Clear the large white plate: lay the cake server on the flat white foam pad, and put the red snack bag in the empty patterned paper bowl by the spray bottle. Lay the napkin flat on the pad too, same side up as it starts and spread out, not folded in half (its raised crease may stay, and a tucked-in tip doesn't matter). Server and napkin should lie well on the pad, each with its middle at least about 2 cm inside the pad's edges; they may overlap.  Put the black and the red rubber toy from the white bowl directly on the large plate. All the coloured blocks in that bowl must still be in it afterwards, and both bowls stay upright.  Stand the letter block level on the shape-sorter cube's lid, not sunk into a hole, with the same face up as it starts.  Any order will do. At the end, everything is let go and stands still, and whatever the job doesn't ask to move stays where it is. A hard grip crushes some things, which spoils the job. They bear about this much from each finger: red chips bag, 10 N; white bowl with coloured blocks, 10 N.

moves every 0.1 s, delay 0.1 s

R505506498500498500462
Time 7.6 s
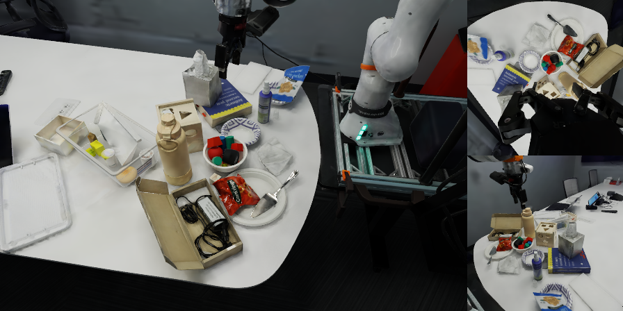C548 R497634449492599493459491409088e619544463

R510512497501495500462
R520525493501490500465
R528535490502485500475
R539548486502480500485
R549556484502476500494
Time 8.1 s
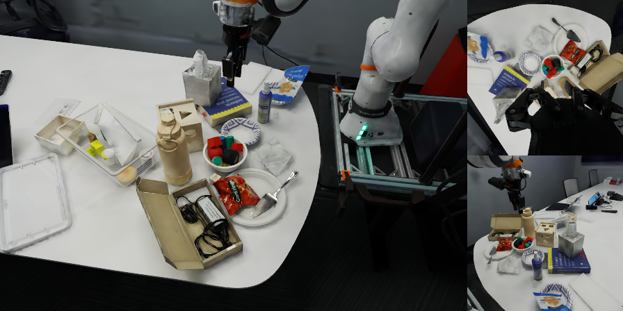C548 R501642447495600494468493406053e619544463

R555561483502473501500
R559563483502472501500
R559563483502472502500
R559563483502472502500
R555560484502473502500
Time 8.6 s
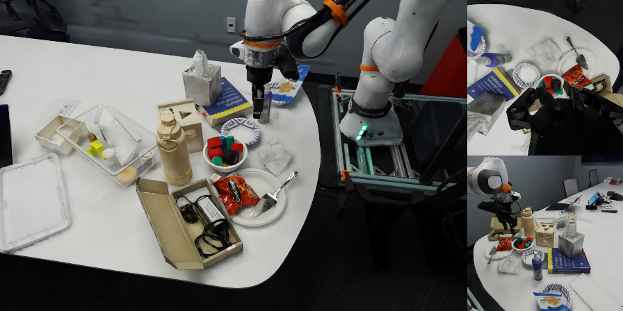C548 R520666440500600497501497400050e622544463

R551556485501475501500
R542551488501479501500
R534547490500482501500
R523542492500486501500
R517538493499490500500
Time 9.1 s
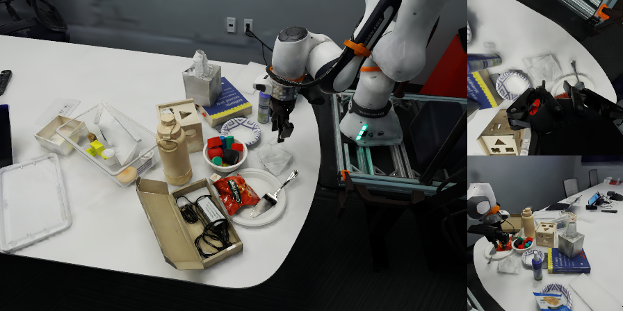C548 R537686435500600500529500404050e620544463

R510532494499493500500
R506528495499495500500
R503522497500496500500
R501517498500497501500
R499511499
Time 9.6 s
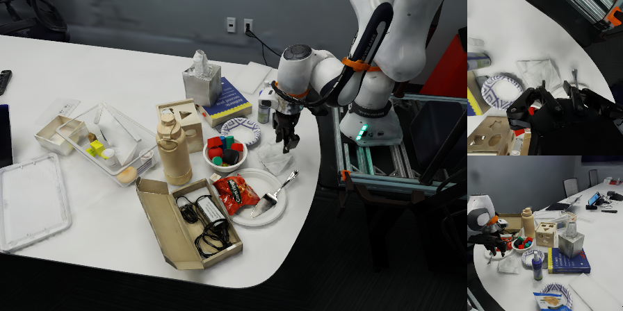C548 R541696434501600500535499406050e611544461

R499506500
R498503501
R498502501
R498501501
R498501501
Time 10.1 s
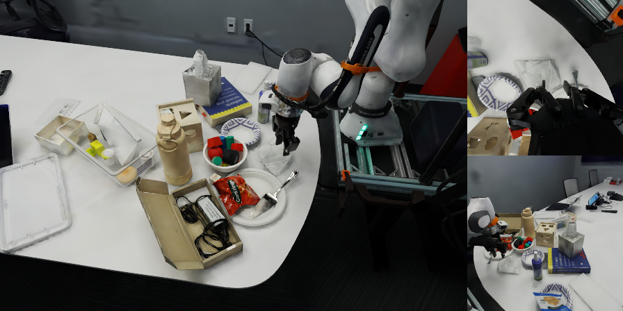C548 R541698433501600499536499407050e608544461

hold
hold
hold
hold
hold
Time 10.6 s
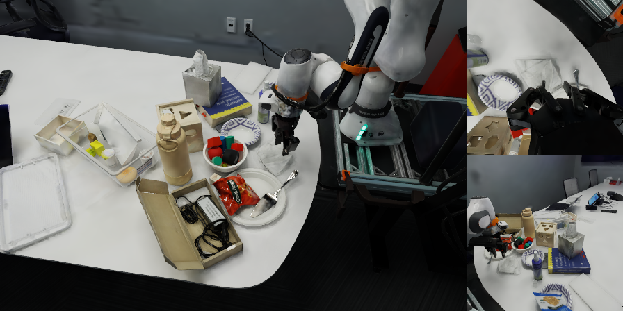C548 R540698433500600500537500407050e607544460

hold
hold
hold
R500505500
R500511500
R501521500
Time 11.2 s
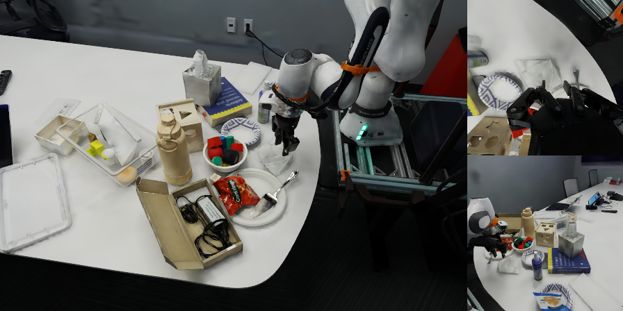C548 R540699433499600500536500407050e606545460

R501529500
R501533499
R500533498
R499530498
R496526499
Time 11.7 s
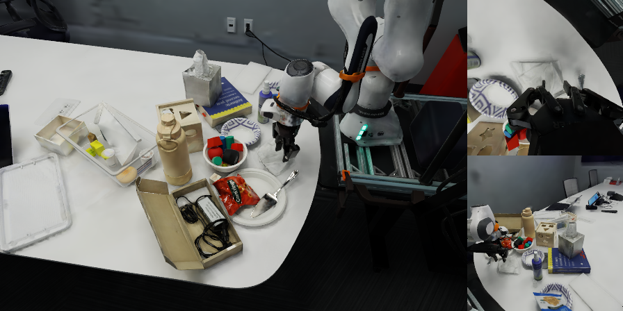C548 R542707434498600500537501407050e595547460

R495522499
R495519498
R495515498
R495512499
R494508500
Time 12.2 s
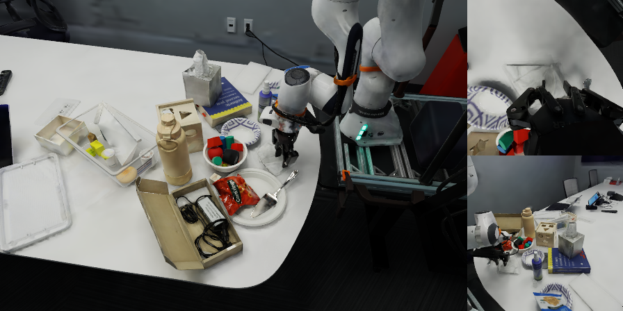C548 R542714433499600499537499407050e584551460

R494505500
R494503501
R494501501
R494501501501501500460
R495501501501501500460
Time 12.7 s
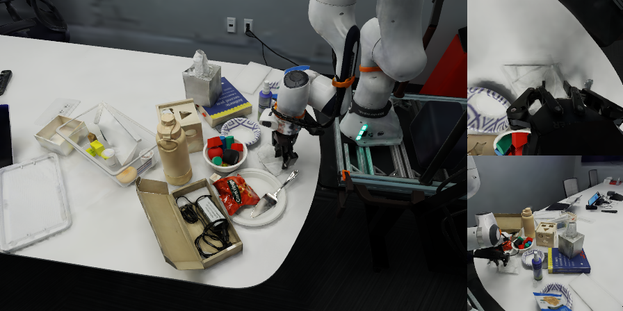C548 R542716433500600499536499407049e582552460

R496501501501500500460
R498501501501500499463
R499501501501500499473
R500500501501500499482
R501501502501500499488
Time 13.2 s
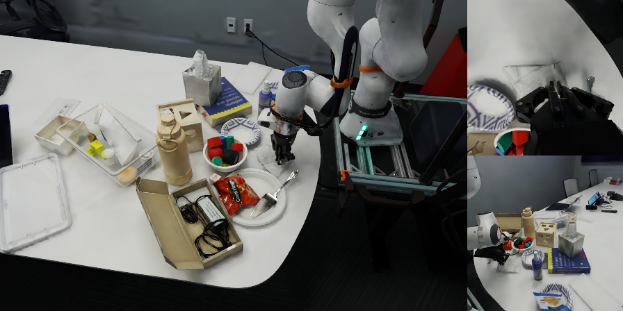C548 R540716433499600499536499407011e582552459

R502501502501500499491
R502501501500500499492
R502500501500500499493
R502500501
R502500501
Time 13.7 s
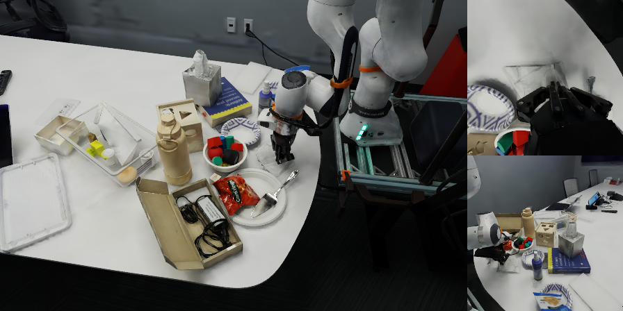C548 R540716433500600499535500406008e582552459

R502500501
R502500501
R502494501
R503488500
R504473499
R504459499500499501493
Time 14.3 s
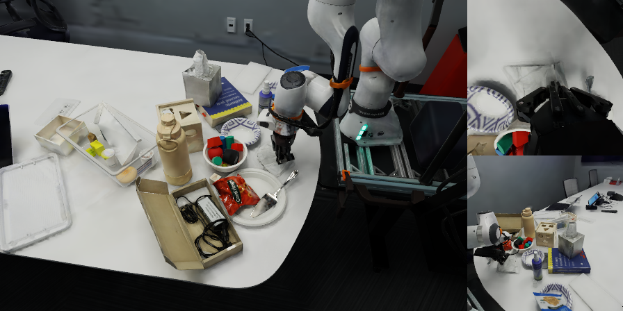C548 R541715432501600499534499406008e584551460

R502438503501501502493
R501422510502502504493
R498416517503504505493
R496415522503505506494
R496425522502505506493
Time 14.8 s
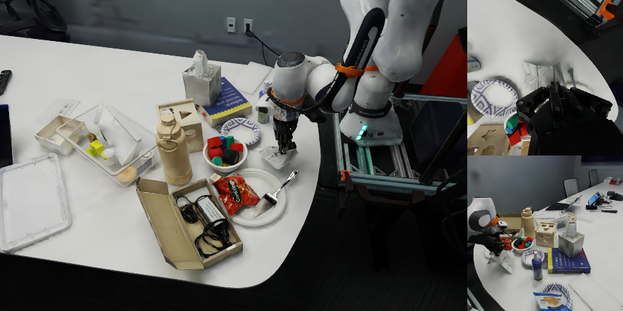C548 R541696430505600498529496404008e607545459

R496435520502505506493
R496447517501505505494
R496456514500504504493
R496464511500504503493
R496470509500504503493
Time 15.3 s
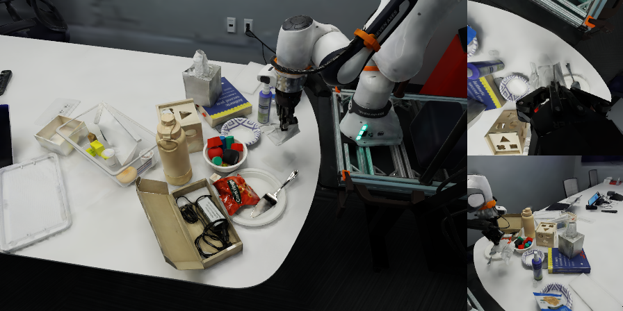C548 R540676435502600500523499403008e633545460

R496477507500503503493
R496481506500503503493
R496487506500503503492
R496490505500502503492
R496493505500502502492
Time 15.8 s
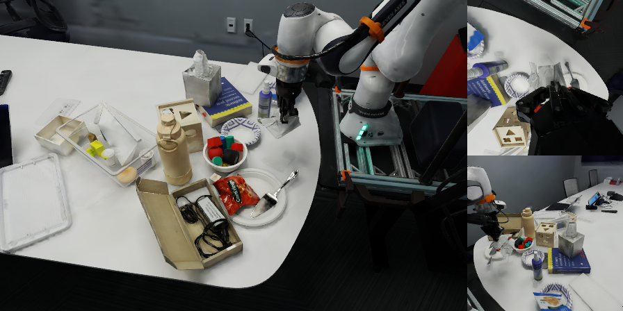C548 R539670436502600500521499402009e639547460

R497494504
R497494504
R496494504500502502492
R497494504
R498496504
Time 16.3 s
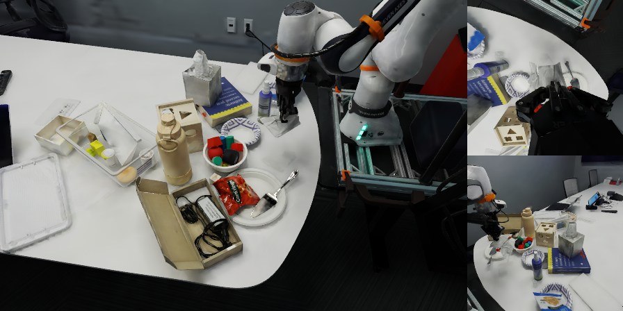C548 R539669436501600499520499402009e640547461

R499497503
R500499502
R500501502
R501502502
R501502501
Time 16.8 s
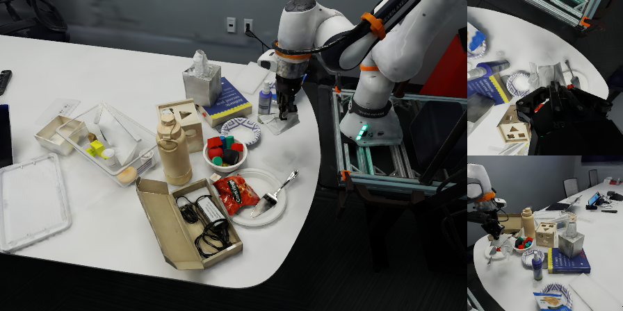C548 R538668437500600499519499402009e641547461

R501502501
R501502501
R501502501
hold
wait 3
R498496505
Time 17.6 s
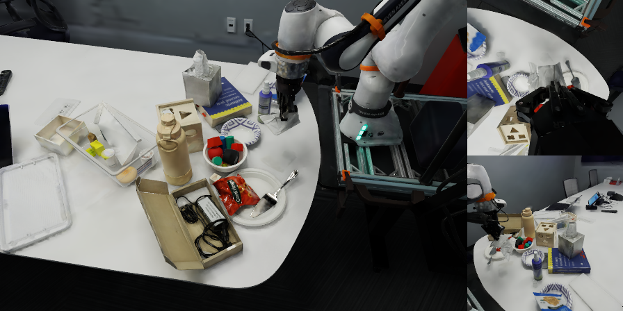C548 R539668437500600499519499402009e641547461

R498491510500501501493
R497481522500503501492
R496471533500505500493
R495458548500507500492
R494449558500508501492
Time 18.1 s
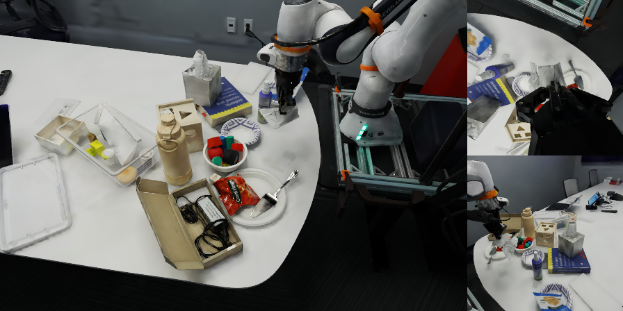C548 R538664443500600500514500401009e644549460

R493445566500508501492
R494445569500509501492
R494449572499509500492
R494453574499509500492
R493460577499509499492
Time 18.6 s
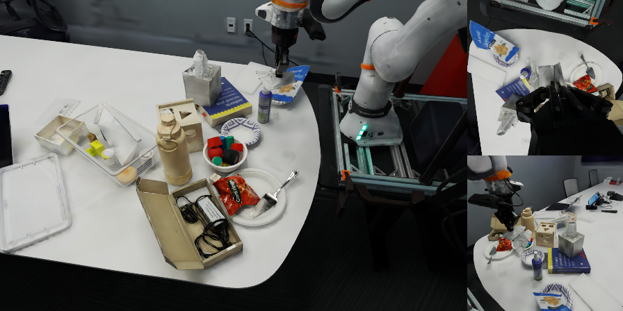C548 R536646468499600501499501400009e652552458

R492466579499509499492
R490476581499509498492
R489485584498509498492
R487498585498509497492
R486508587498509497492
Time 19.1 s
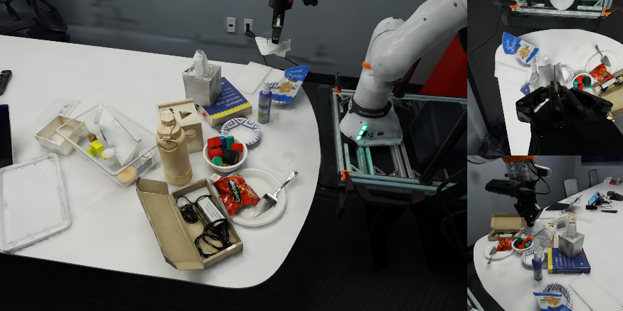C548 R534635498497600501484501401009e647550457

R484519587499509497492
R482528587499509498492
R482537585499509498492
R483544584499509498492
R484551581500509498492
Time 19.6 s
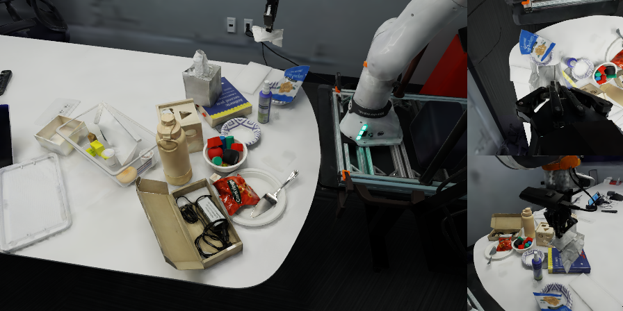C548 R532642527498600500469499405009e630545465

R485556578500509498492
R485562574500509498492
R485565571500509499492
R484569568499509500492
R484571566499509500493
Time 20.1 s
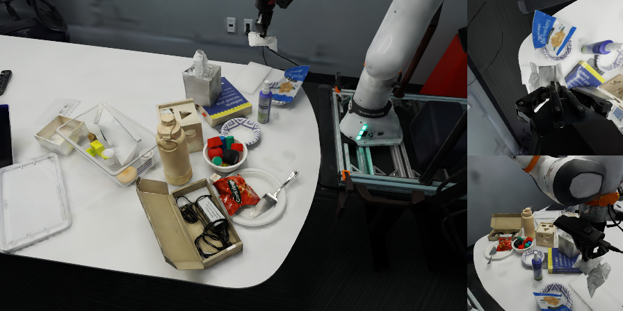C548 R529662552499600500456500410008e608545479

R481574550499508500493
R478577534500506500493
R475572510500503500493
R474566492
R474555483
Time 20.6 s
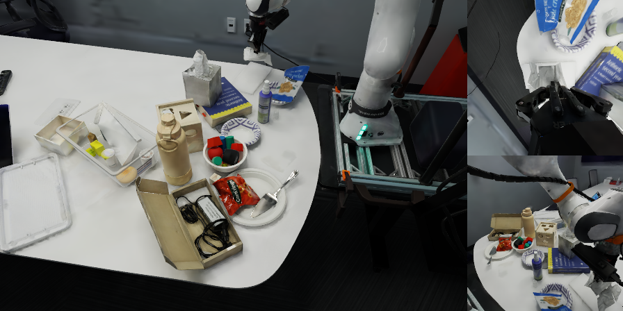C548 R525688564500600500447500415008e588553492

R476546479
R479538480
R483533481
R487527484
R489524485
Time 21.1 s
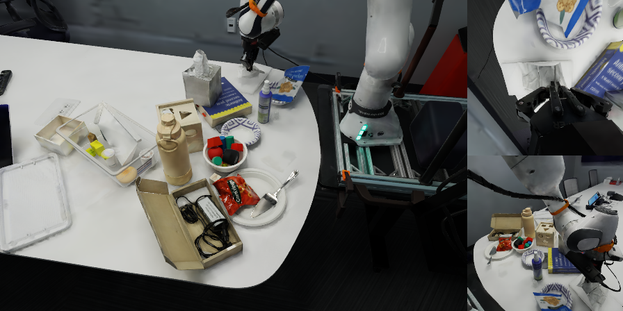C548 R517703556500600499449499414008e578559495

R491519488
R492516489
R493513491
R494511493
R496509496
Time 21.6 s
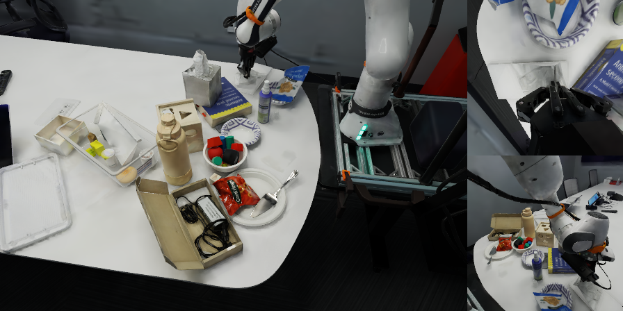C548 R515708551500600499449499414008e575561495

R497508498
R498506500
R499506500
R499506500
R499506500
R499505500
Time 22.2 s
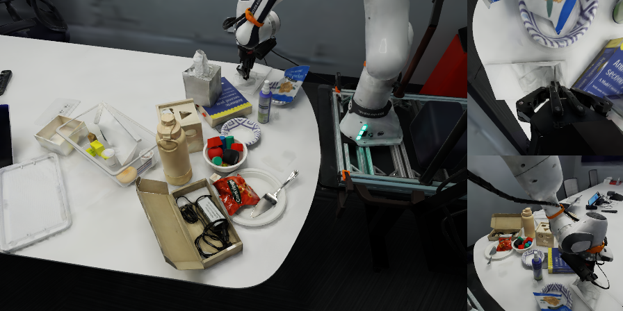C548 R514709550500600499448499415008e574561495

R499504500
hold
hold
R501499501
R501498502
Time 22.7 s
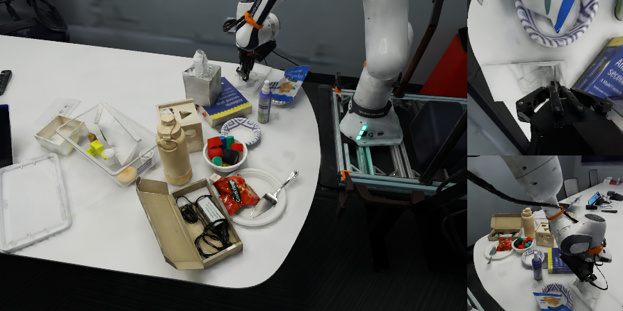C548 R514710550499600500447499415008e573562495

R501498501
hold
hold
hold
hold
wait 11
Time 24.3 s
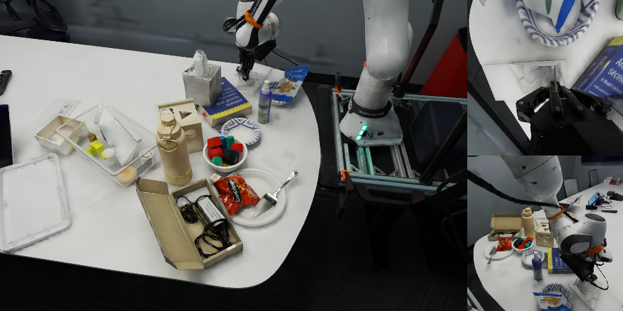C548 R514710550499600500447499415008e573562495

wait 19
R500500500500500500533
R500500500500500500533
R500500500500500500531
R500500500500500500522
R500500500500500500513
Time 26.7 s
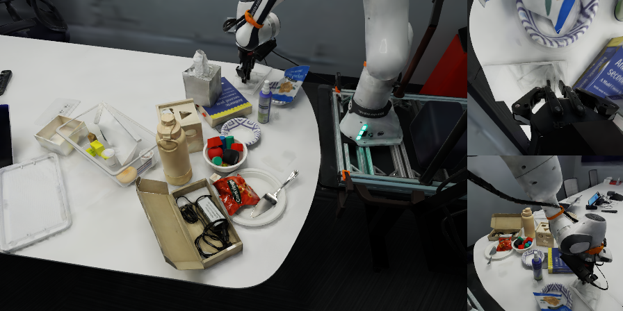C548 R514710550499600500447499415032e573562495

hold
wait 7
R500492500
R500484500
R499464496500498500500
R498447491500497500500
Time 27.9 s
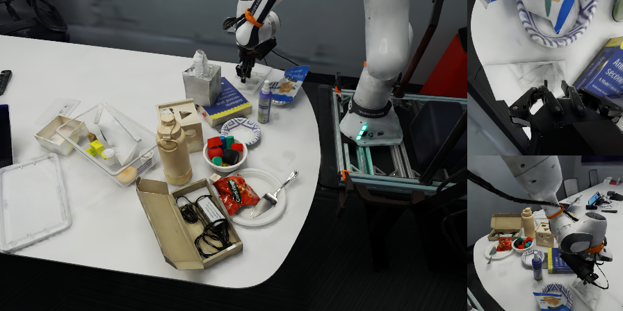C548 R514708550500600499448499415041e575560494

R495434475501491500500
R493429459501487500500
R493432443501483500500
R495437434500481500500
R501448427500480501500
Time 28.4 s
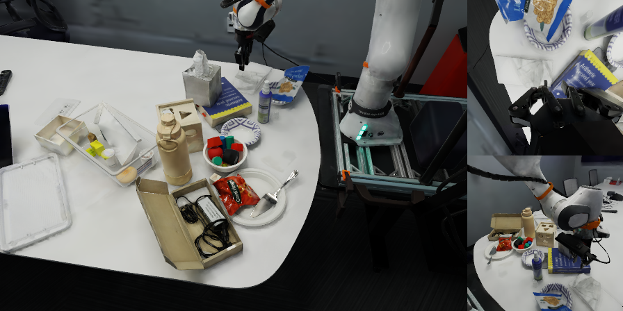C548 R511685539500600499462500408041e588551485

R506457423500479501500
R512469419501478501500
R517478418501477501500
R520487417501476501500
R523492417501476501500
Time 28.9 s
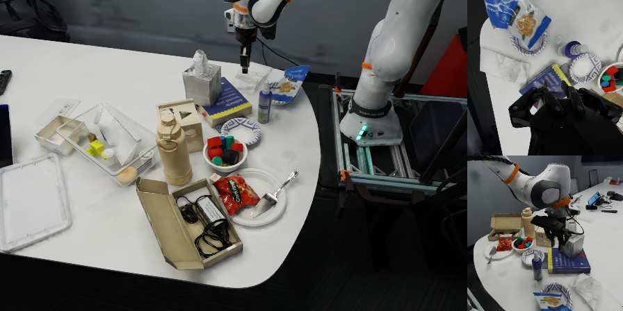C548 R512671510501600499487499401041e606544473

R525498418501477501500
R526501419500477502500
R526505420500477502492
R525508420499477503492
R524512420499478503494
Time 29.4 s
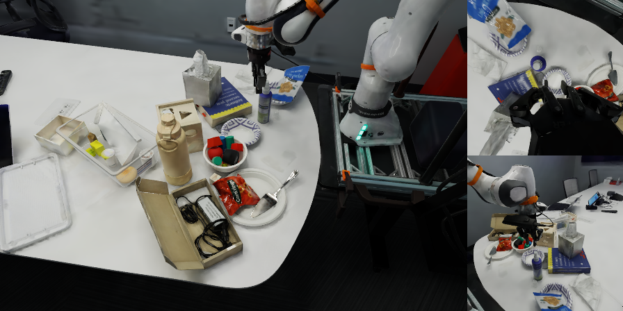C548 R523672478503600501516500401035e620544467

R523515419498478504500
R523518420498478503500
R523520420498478503500
R523521420497478503500
R523522420497478503500
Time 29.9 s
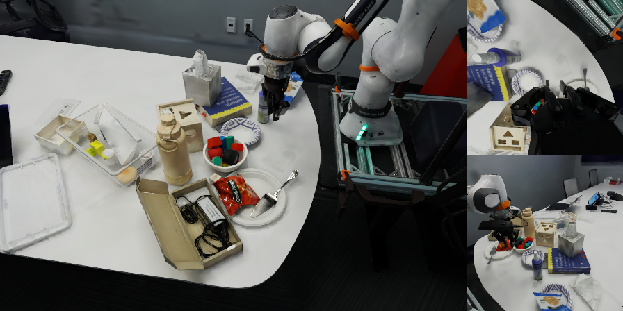C548 R534678449502600502544501410032e627544465

R521523423497480502500
R519524426497481502500
R515526434497484501500
R512528441497487500500
R508530451497491499500
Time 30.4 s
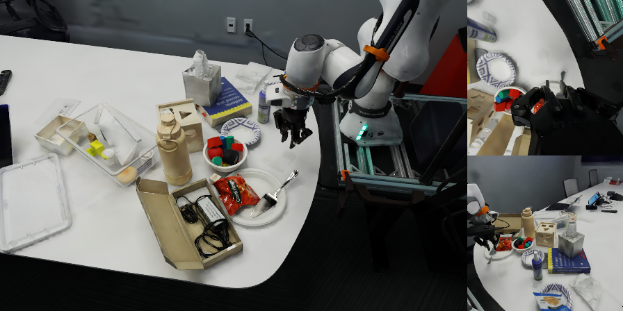C548 R544685425499600502566502425032e624544463

R504531458497494499500
R500529467497497499500
R497527473
R495522478
R493518481
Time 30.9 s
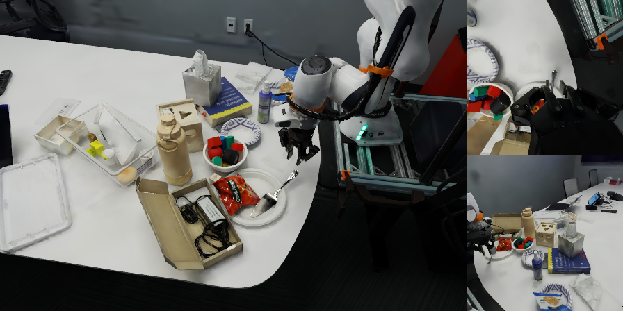C548 R548694417500600501572501431032e614544459

R492513483
R492508485
R492506486
R492504487
R492503487
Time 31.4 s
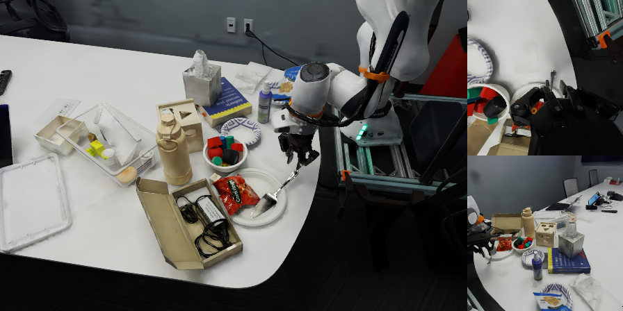C548 R549697415501600501572500431032e608545458

R492503487
R493503489
R496503493
R498503497
hold
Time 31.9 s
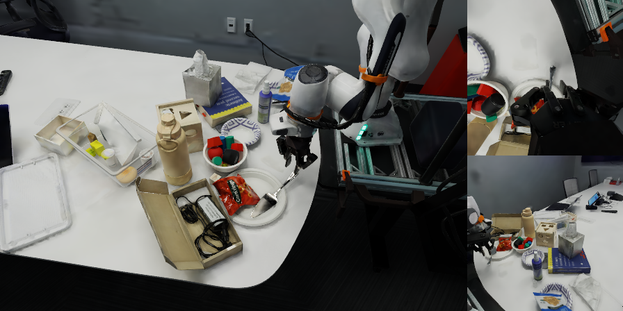C548 R547698412500600499571499430032e606545457

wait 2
R500498501
R500498501
R500498501
R500498501
R500498501
R500498501
R500498501
R500498501
R500498501
hold
R501499501
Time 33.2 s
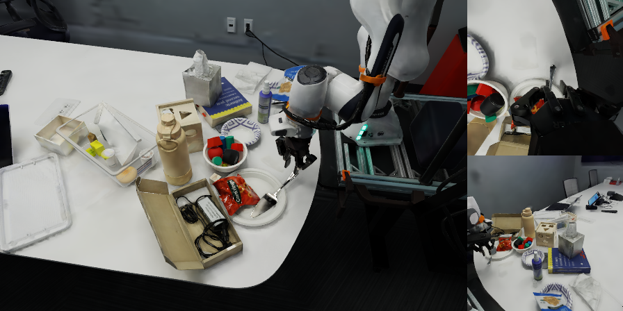C548 R546698412500600499571499430032e605545457

R502500501
R502500501
R503501501
R503507502
R502513501
R501523501
R500531499
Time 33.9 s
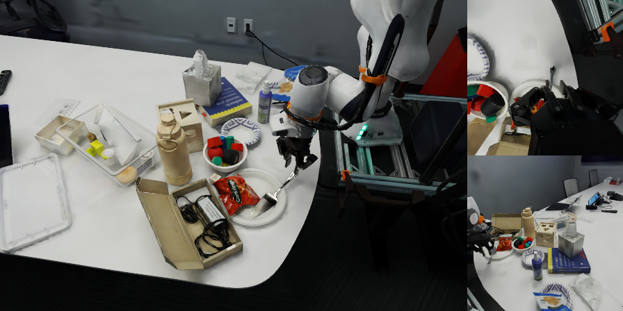C548 R547699413500600500572501430032e604545457

R500536498
R500536497
R499533497498501498500
R498528496498501498500
R497523494
